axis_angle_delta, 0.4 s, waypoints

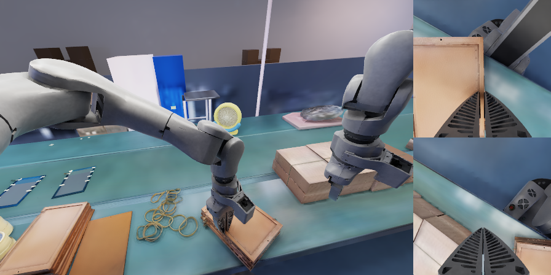R 237 -341 205, 14 -18 -97, -64 73 -22, 0. L 225 -8 72, 0 -1 -100, -65 76 0, 8. Base. Camera -115 26 632, 87 3 -50, 1 -100 -4

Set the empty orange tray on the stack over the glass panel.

right position: 0.0 0.0 0.0; rotation: 0.91 0.15 -0.39 0.1
left position: 0.0 0.0 -0.4; gripper: 0.0
base: 0.0 0.0 0.0
